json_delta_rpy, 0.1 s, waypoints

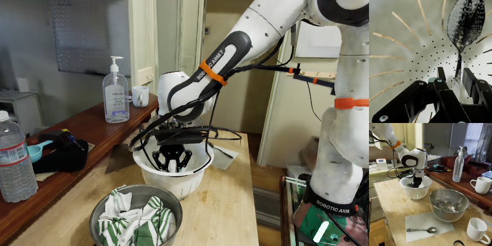R 474 90 66, -10 14 -99, 83 56 0, 31. Camera 221 636 511, 34 -86 -38, -92 -39 5

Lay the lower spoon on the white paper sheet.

{"arm": {"position": {"x": 3.7, "y": 2.3, "z": -1.7}, "rotation": {"roll": 0.1, "pitch": -0.1, "yaw": 0.4}, "grip": 0.34}}
